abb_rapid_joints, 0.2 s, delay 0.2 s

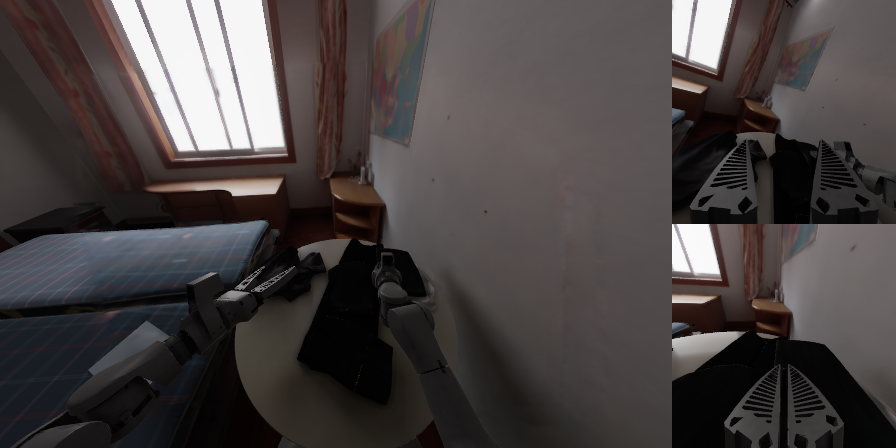R joints -58 4 -15 -111 1 -41 -26, 634 -166 82, 88 -16 -45, -14 -99 8, 9. L joints 99 15 -28 -144 -47 27 -25, 439 204 261, 87 -46 -14, -39 -84 37, 119. Base. Camera 49 25 668, 84 1 -54, 0 -100 -2
T_ROB_R: MoveAbsJ [-58.2,3.9,-15.2,-111.2,1.2,-40.5,-25.7], vmax, fine, tool0;
T_ROB_R: g_MoveTo 8.9;
T_ROB_L: MoveAbsJ [99.2,14.6,-28.0,-144.1,-47.0,27.0,-24.7], vmax, fine, tool0;
T_ROB_L: g_MoveTo 119.0;
Set_base [0.0,0.0,0.0];

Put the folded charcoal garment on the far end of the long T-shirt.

T_ROB_R: MoveAbsJ [-41.3,7.9,-16.5,-102.0,0.8,-46.7,-24.1], vmax, fine, tool0;
T_ROB_R: g_MoveTo 0.0;
Set_base [-0.2,0.0,0.0];
